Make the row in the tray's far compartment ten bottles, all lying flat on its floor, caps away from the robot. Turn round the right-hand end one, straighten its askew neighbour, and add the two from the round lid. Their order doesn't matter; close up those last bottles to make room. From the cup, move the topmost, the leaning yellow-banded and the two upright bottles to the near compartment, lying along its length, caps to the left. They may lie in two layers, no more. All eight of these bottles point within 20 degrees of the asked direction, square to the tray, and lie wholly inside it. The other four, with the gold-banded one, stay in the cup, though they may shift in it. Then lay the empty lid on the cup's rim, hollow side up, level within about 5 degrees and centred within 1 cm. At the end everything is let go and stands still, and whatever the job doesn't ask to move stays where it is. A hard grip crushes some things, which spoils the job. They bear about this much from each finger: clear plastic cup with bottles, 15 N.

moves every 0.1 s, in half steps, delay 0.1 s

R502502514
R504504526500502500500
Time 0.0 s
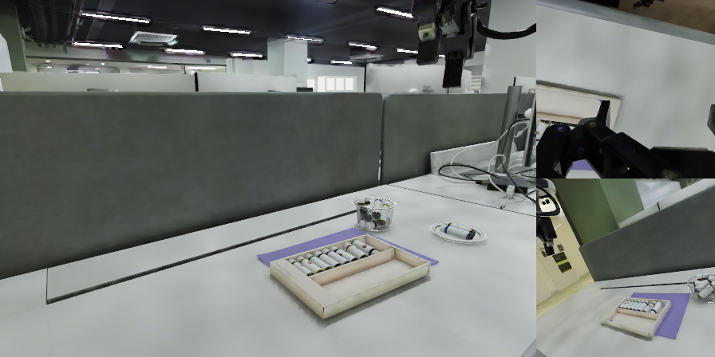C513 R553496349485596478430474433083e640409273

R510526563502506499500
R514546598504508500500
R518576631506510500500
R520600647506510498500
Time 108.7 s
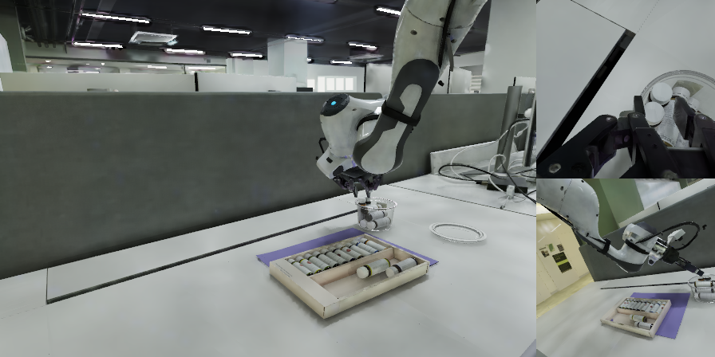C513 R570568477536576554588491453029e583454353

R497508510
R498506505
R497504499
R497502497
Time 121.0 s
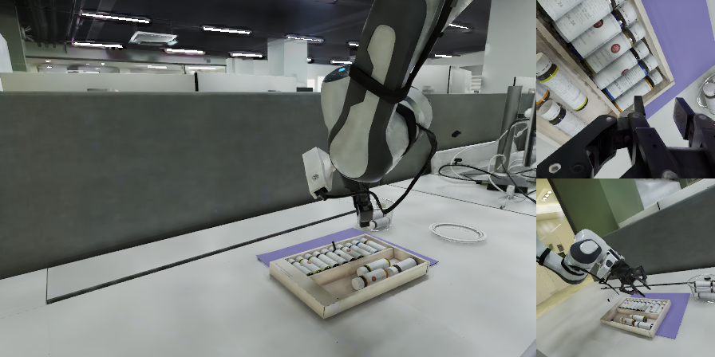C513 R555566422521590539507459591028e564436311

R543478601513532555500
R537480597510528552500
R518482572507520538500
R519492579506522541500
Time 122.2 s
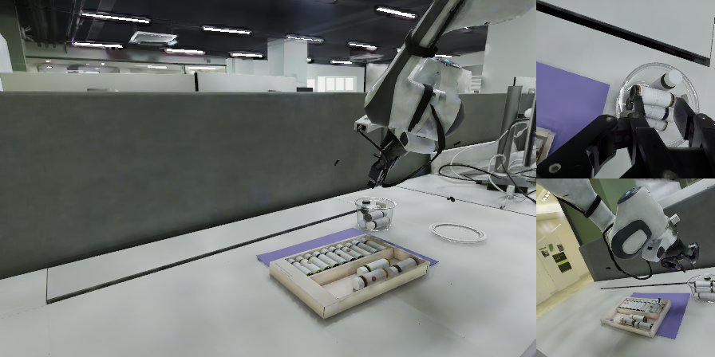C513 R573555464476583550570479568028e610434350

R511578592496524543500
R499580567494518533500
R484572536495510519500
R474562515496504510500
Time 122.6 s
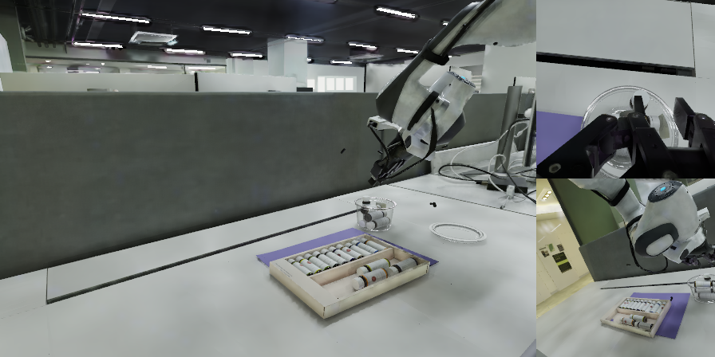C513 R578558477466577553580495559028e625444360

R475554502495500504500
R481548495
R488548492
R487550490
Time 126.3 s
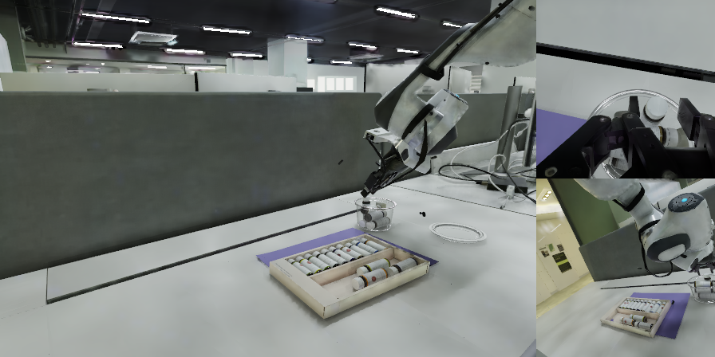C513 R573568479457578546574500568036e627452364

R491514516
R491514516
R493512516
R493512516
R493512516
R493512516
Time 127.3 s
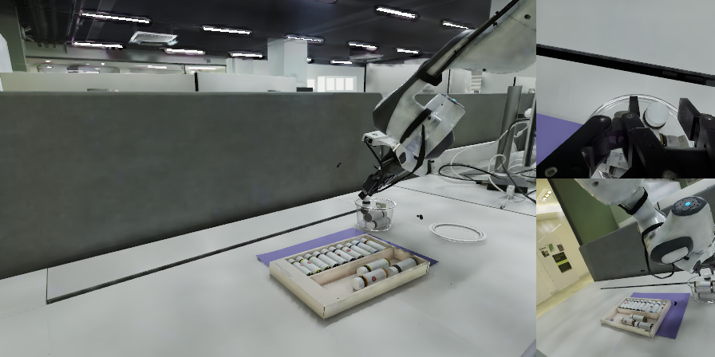C513 R572570481456577546573500569036e627456366

hold
R501496497500498500464
R503496497500498500464
R502498495500500500468
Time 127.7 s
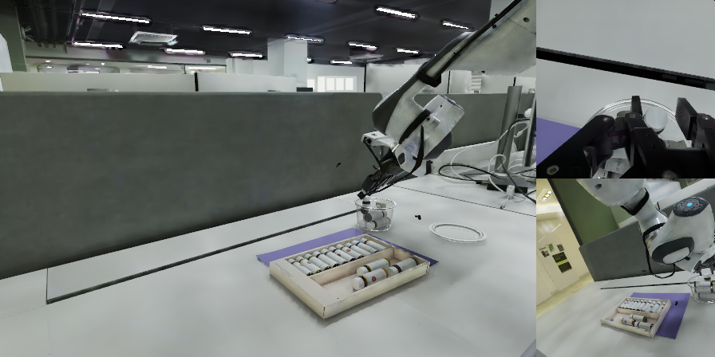C513 R571570482456577546572500569028e627457366

R502498495500500500477
R502500495500500500479
R502500495500500500479
R502500495500500500479
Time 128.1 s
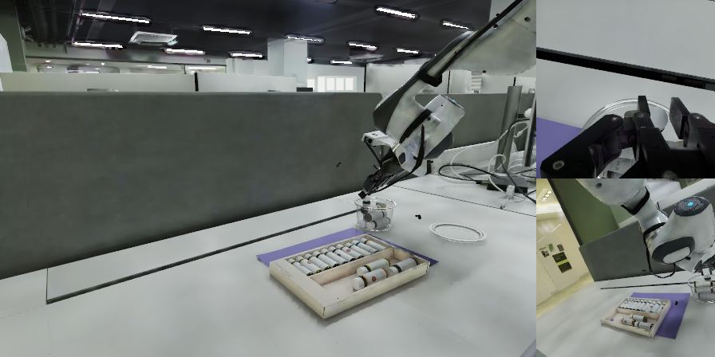C513 R571570482455577546572501569021e627457366

R502500495
R500500496
hold
hold
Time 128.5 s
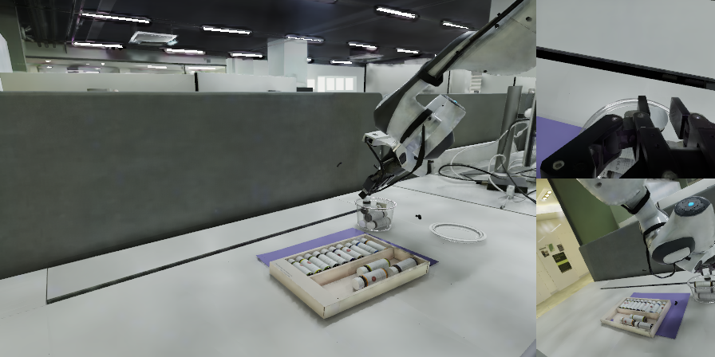C513 R571570481455577546572501569021e628456366

R500496496
R501494493
R502486488
R504478483
R506464483
R507450484
R506436489
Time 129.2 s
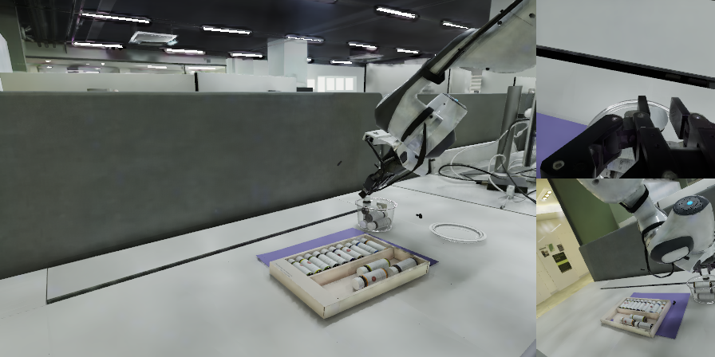C513 R571568480454577545571501570021e629455365

R503426492
R501414493
R500408494
R497402482496502495490
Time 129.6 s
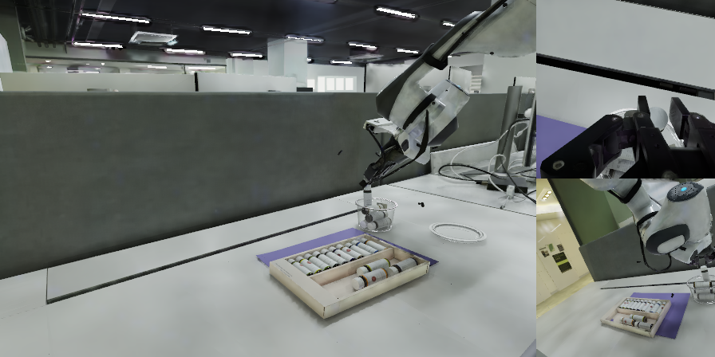C513 R571559480455576547571499571021e628449362

R494400474498500490490
R478414440501494476490
R461428408505486464490
R445458369509478447490
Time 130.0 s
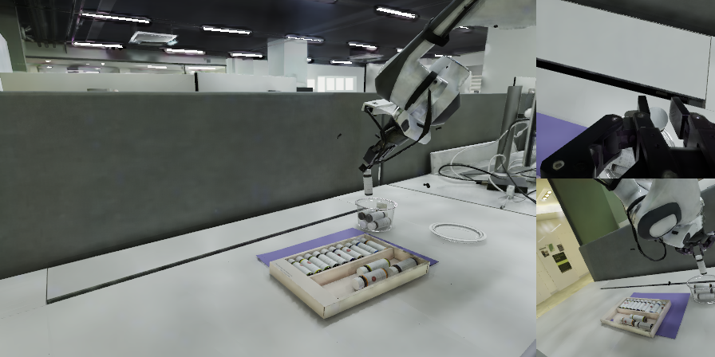C513 R569547477457578546568493573021e623439356

R439476348511472437490
R459480381511482452490
R463486388513482456490
R482484423511488468490
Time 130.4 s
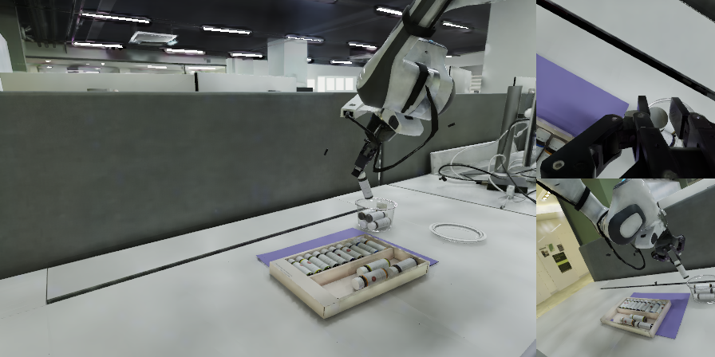C513 R559547458473586543551475582021e606428344

R483492421511486463490
R478488435510488470490
R463494420510482466490
R462490433508484473490
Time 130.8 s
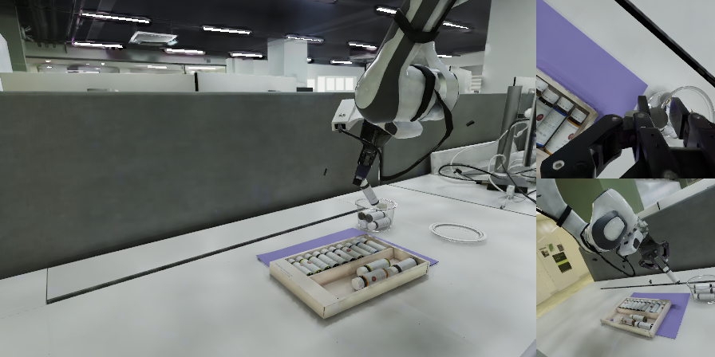C513 R556550445485589543537464586021e594425334

R454496417507480465490
R461492436506484472490
R450502414505478459490
R439516395503470449490
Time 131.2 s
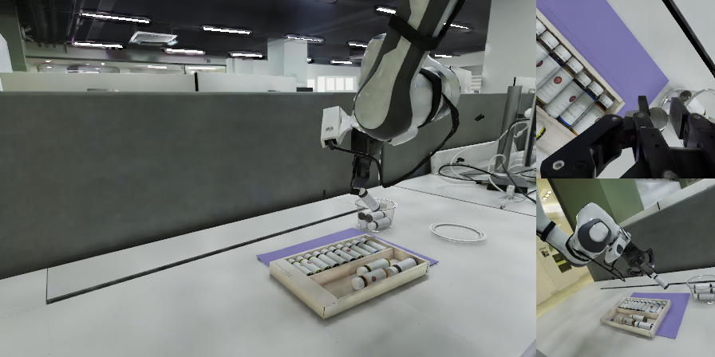C513 R551552432496590543520458589021e583424322

R425530377501464439490
R415538368502460435490
R413542373499458434490
R416544383499458434490
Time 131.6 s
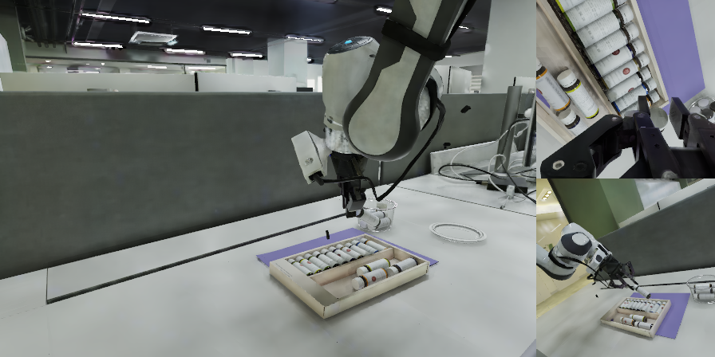C513 R542560409515591540489462592021e572427307

R420548398495460435490
R419552410494460436490
R423556432493464445490
R429558451493468451490
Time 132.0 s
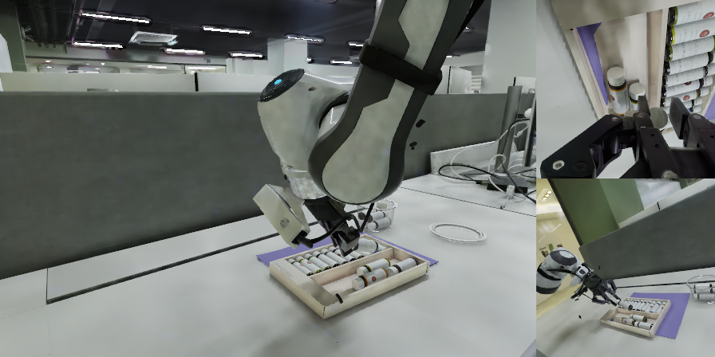C513 R534570388536585538460477589021e562435294

R442542480497476465490
R453528502498482475490
R461508516501488487490
R464494519502492495490
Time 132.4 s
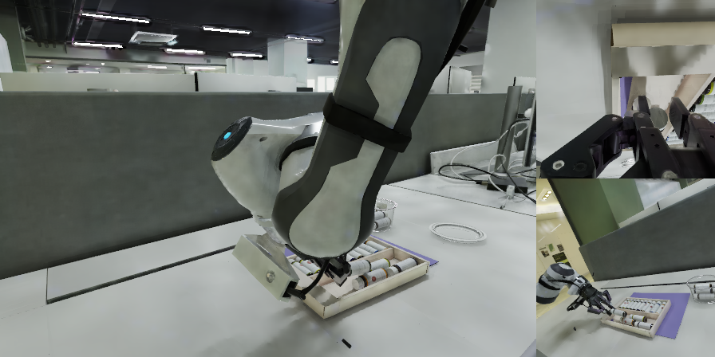C513 R530579380548579539447490584021e555444291

R464486519
R465482516
R467482513
R468482511
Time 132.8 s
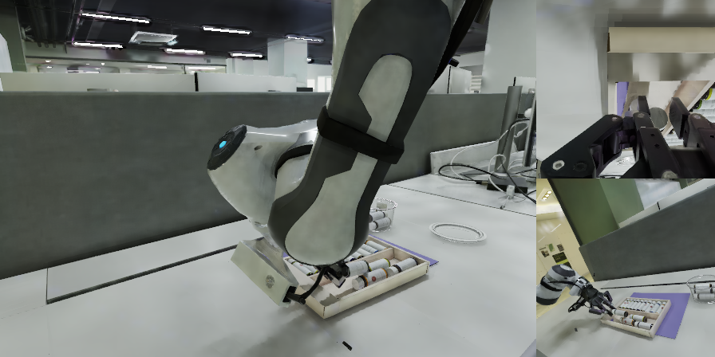C513 R530580381548578540446491583021e554446291

R471484509
R481490507
R491494506
hold
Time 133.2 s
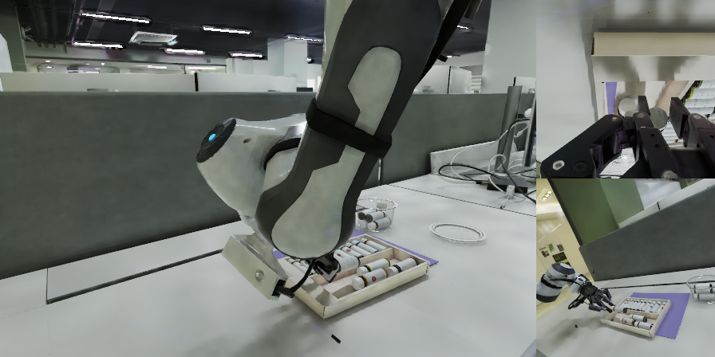C513 R526578382547578541445490583021e554446291

R503502503
R503502501
hold
hold
